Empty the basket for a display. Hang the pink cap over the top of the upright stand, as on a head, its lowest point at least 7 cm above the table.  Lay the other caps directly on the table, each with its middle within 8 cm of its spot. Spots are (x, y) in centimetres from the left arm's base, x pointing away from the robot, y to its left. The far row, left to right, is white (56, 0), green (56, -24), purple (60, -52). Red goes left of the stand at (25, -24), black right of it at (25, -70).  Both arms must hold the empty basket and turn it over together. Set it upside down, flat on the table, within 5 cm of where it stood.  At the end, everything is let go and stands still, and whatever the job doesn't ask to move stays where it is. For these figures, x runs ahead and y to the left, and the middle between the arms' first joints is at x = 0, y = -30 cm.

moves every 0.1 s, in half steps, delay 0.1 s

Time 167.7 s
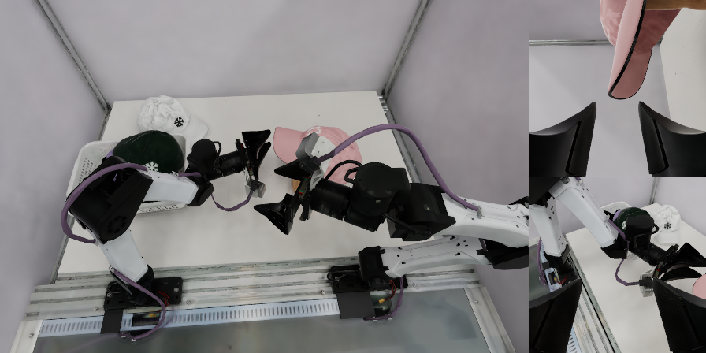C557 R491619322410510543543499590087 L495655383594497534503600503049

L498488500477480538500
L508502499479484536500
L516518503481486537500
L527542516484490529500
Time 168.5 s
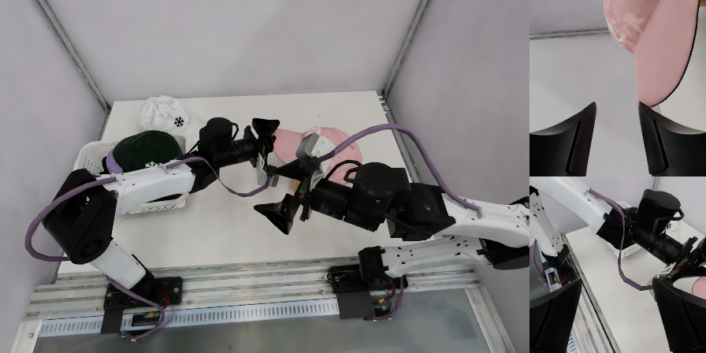C557 R491619322410510543543499590087 L501649384588519543484598489049

L523528516501500506500
L511520511
L509518511
L507518511502500504460
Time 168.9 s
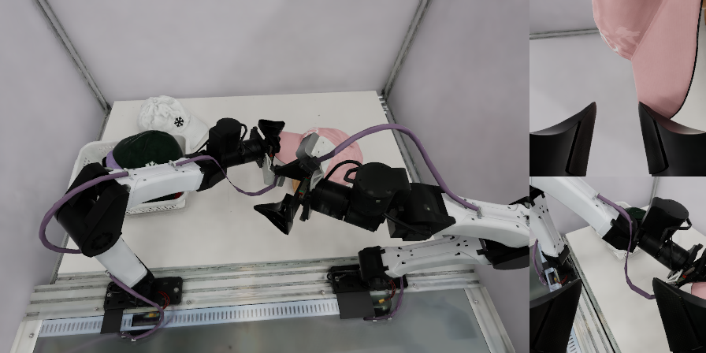C557 R491619322410510543543499590087 L504652386588521543483598488049

L509518511502500504460
L507518509502502504461
L507518509502502504489
L507518507
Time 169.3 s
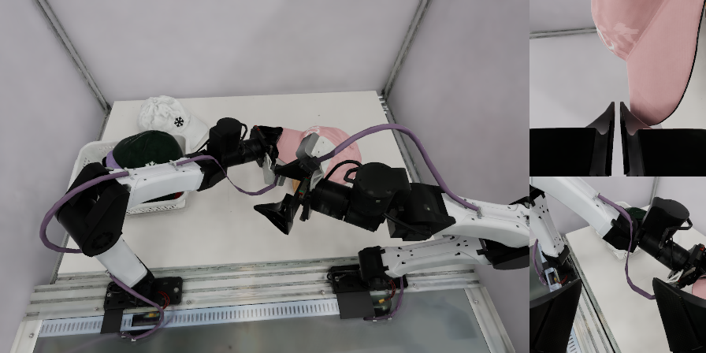C557 R491619322410510543543499590087 L504652386587521544483598488002

L507518507
L509518507
L507518507
L505512506502502500500
L503506506503502494500
L497516508506500482500
L491528507509500471500
L488550503507500464500
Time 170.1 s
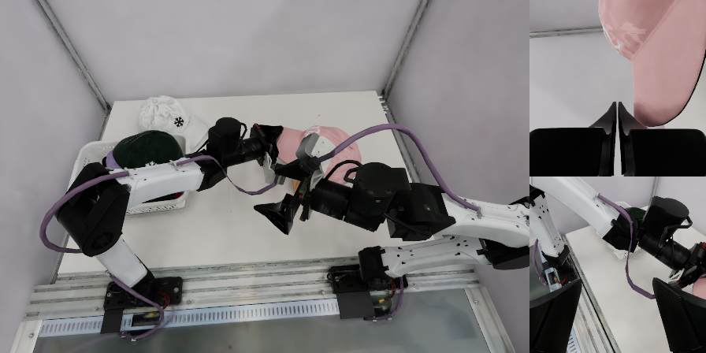C557 R491619322410510543543499590087 L504650386588516545487599491000

L488562503505500466500
L486546505507500466500
L486524505511500469500
L486514503510502473500
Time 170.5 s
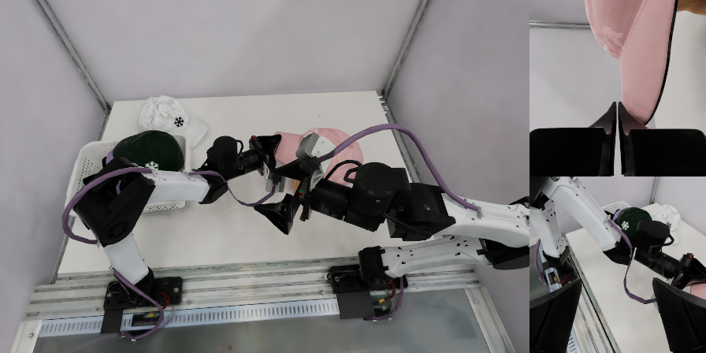C557 R491619322410510543543499590087 L503658386589504546500600491000

L486518501508502477500
L486526501506502480500
L484532501504502482500
L484538501503502484500
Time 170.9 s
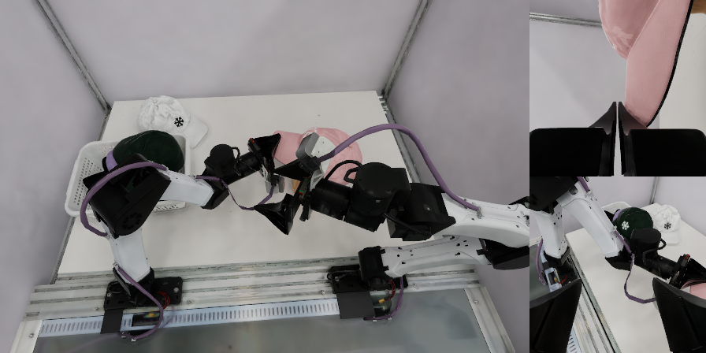C557 R491619322410510543543499590087 L503658387588491546512599496000

L486534499501500490500
L486528497
L488524497
L488524497
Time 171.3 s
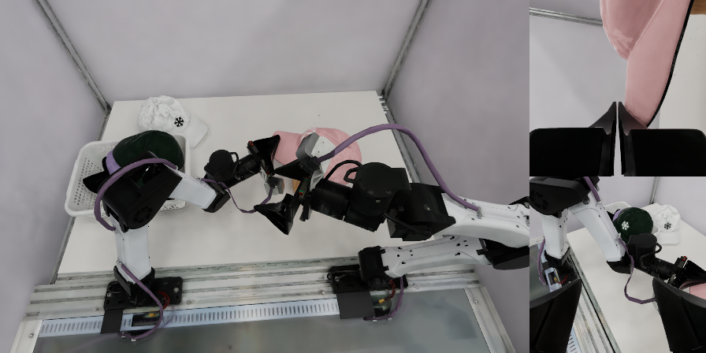C557 R491619322410510543543499590087 L503659387588485546518598497000

L488528499
L490530499
L490532499
L490532499
L490532499
L490532499
L490532499
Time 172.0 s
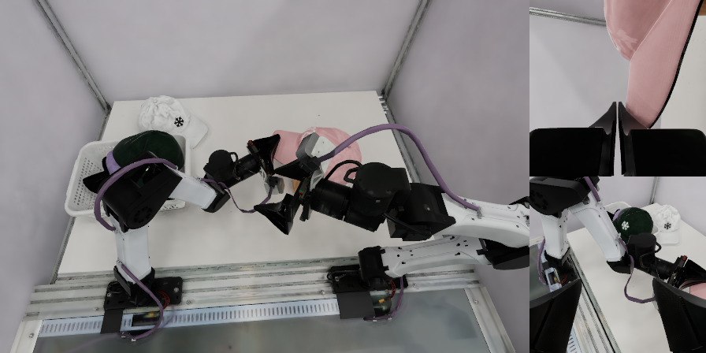C557 R491619322410510543543499590087 L502659387587484546519598498000

L490530499
L492524501
L494514501
L496514502
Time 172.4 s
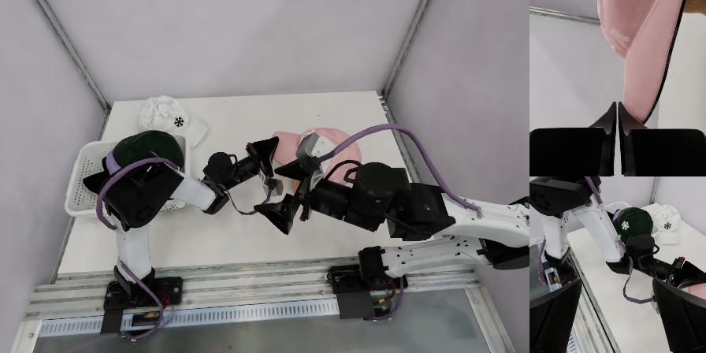C557 R491619322410510543543499590087 L502661387587485546519598497000

L496514502
L496514502
L496514502
L496514502
L496514502
L496514500
L498512500
L500508498
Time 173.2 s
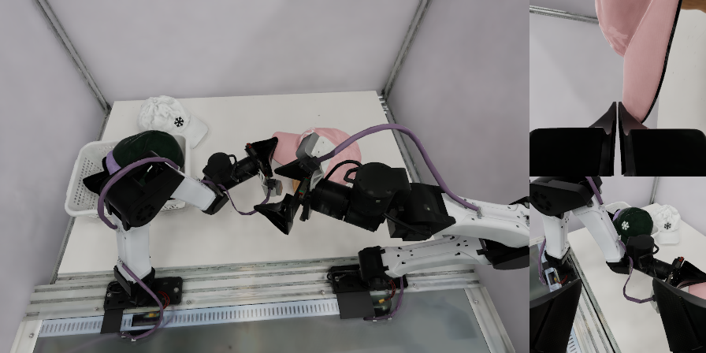C557 R491619322410510543543499590087 L501662387587485547518598497000

hold
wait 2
L502492500499502508500
L504482502497504514500
L502472502496504520500
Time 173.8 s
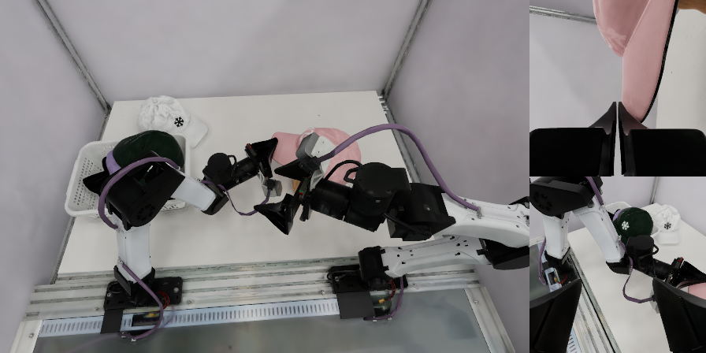C557 R491619322410510543543499590087 L501664387588488546516599494000

L500450500500504522500
L497434494504504524500
L493432491504504524500
L483448487504506528500
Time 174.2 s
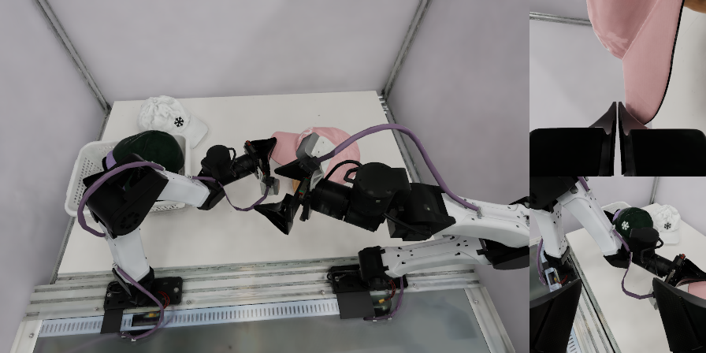C557 R491619322410510543543499590087 L500661386589497545507599491000

L475462482503508530500
L481474486502506524500
L483478483502506520540
L487480483505508516540
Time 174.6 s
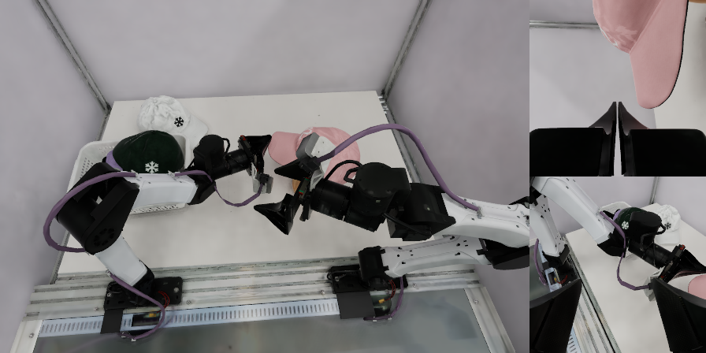C557 R491619322410510543543499590087 L496658384590509544495599489006

L485476483505508514540
L485468485507506511511
L485468485507506507506
L487470483508504505500
